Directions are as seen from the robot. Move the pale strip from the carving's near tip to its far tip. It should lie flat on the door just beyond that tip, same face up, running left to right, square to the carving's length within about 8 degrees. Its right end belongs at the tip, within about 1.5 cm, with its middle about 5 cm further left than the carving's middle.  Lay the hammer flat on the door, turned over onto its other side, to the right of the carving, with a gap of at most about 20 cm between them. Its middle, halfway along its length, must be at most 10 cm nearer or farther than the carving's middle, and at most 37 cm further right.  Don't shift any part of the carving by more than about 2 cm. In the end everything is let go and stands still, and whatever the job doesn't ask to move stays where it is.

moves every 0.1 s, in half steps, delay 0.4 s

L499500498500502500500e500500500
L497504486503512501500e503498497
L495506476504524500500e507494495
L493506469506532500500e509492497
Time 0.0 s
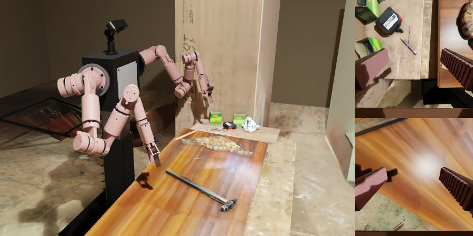C520 R478678592527596492534482408081e422648579 L554678795526596486465496406081e517652836

L489510459509542501500e513490495
L487514454511550500500e514488493
L482516451511556500500e516486492
L478520451511562502500e519484493
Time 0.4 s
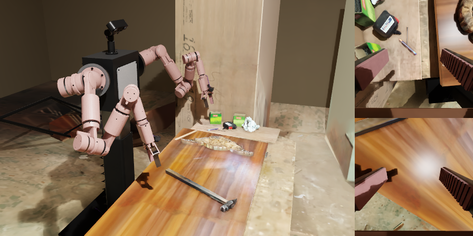C520 R478678592527596492534482408081e422648579 L553679792524596486451500413081e519650836

L474524452514564503500e520482491
L471526455514566503500e520480491
L468528459512568504500e520480491
L465532464512568504500e518480491
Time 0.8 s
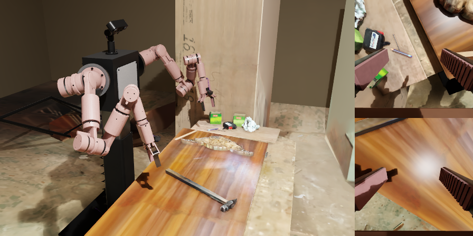C520 R478678592527596492534482408081e422648579 L549683780517598487415507448081e523647834

L464532471512564504500e517480489
L461534476513562506500e517478489
L463534482511558507500e516480490
L466534489511556507500e514482493
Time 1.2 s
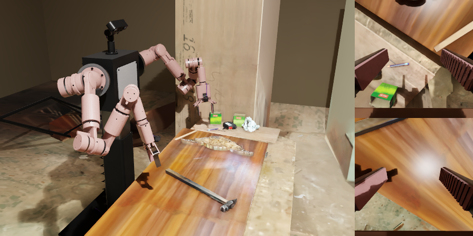C520 R478678592527596492534482408081e422648579 L544688773509599490401508492081e526643832

L470530494509548507500e512484491
L471528498507542508500e511486494
L476524498507536506500e509488495
L481520501504528505500e507490495
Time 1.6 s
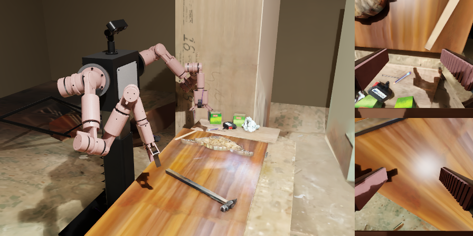C520 R478678592527596492534482408081e422648579 L536696769502600497408503538081e530639831

L485514501501520504500e504494499
L490508502503510503500e503496497
L493504498e502498495
L497500497
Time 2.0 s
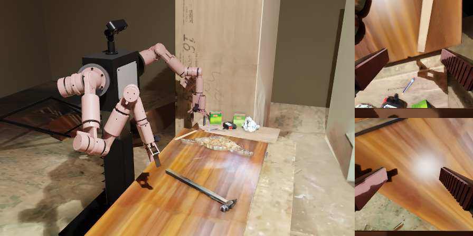C520 R478678592527596492534482408081e422648579 L532701769497600502423496564081e532636829

L495500498
L495500498
L497500499
hold
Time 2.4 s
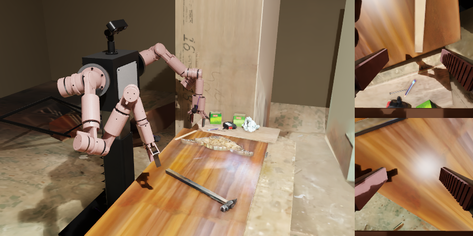C520 R478678592527596492534482408081e422648579 L531702770496600504425495566081e533635829

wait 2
L496506501500500500479
L493510505500500500479
L493510505500500500485
L493510505
L495510504
L495508504
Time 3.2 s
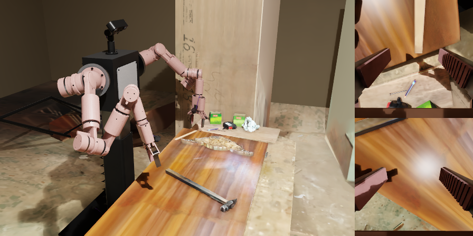C520 R478678592527596492534482408081e422648579 L530703770496600503426495567061e532635829

L497504503
L499506503
L500508500e492514501
L500506500e491514499
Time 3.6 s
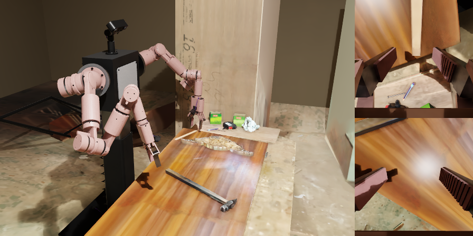C520 R478678592527596492534482408081e422648579 L529705770496600503426495567060e531637830

L497506499
L500506500
L500506500
L499504503
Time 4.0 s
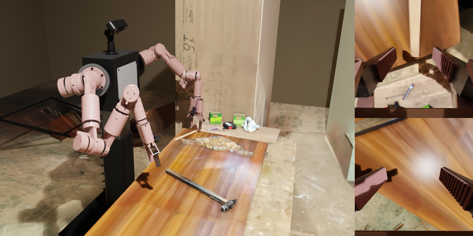C520 R478678592527596492534482408081e422648579 L529706770496600503426495567060e531638830

L498504501
L500506500
L501504502
L500504500
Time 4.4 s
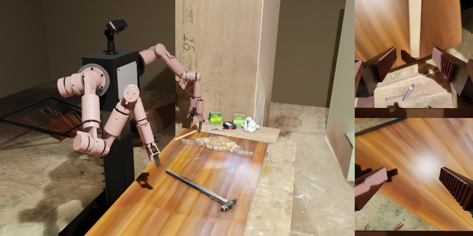C520 R478678592527596492534482408081e422648579 L529707771496600504425495566060e530639830

L500506500
L500504500
L500504500
L500504500
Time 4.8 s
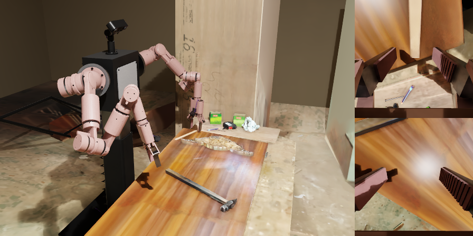C520 R478678592527596492534482408081e422648579 L529708770496600503425495566060e530639831

Le494510500
Le494510500
hold
hold
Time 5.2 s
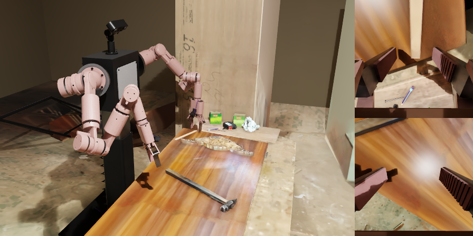C520 R478678592527596492534482408081e422648579 L529709770496600503425495566060e529640831

hold
L500500500500500500493
L500500500500500500493
L500500500500500500487
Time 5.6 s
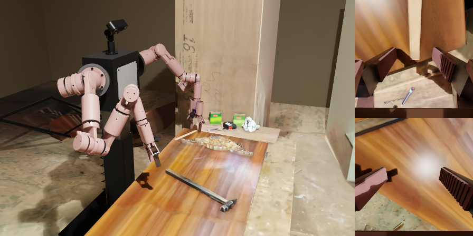C520 R478678592527596492534482408081e422648579 L528709770496600503426495567060e529641830

L501500502500500500487
L500500500500500500487
L500500500500500500487
L500500500500500500487
L500500500500500500487
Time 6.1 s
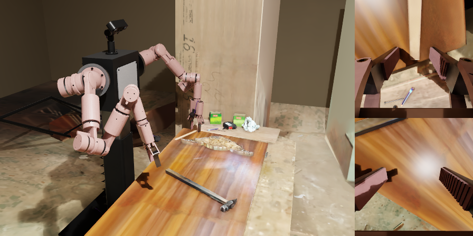C520 R478678592527596492534482408081e422648579 L528709770496600503426495567045e529641830

L500500500500500500487
L500500500500500500487
L500500500500500500487
L500500500500500500489
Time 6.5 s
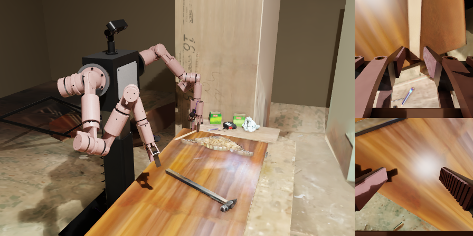C520 R478678592527596492534482408081e422648579 L528709770496600503426495567025e529641830

L500500500500500500492
L500500500500500500493
L500500500500500500495
L500500500500500500495
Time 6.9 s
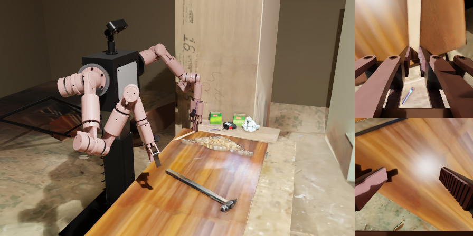C520 R478678592527596492534482408081e422648579 L528709770496600503426495567011e529641830

hold
hold
hold
hold
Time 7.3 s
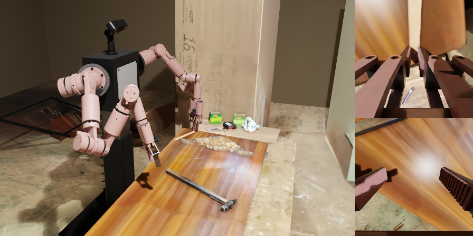C520 R478678592527596492534482408081e422648579 L528709770496600503426495567011e529641831

L500498500
L500496500
L503496508500494500490
L506498515500488500490
L506500517500488500490
L506500515500488500490
L505500513500490500490
L502500512500492500490
L503500509502494499490
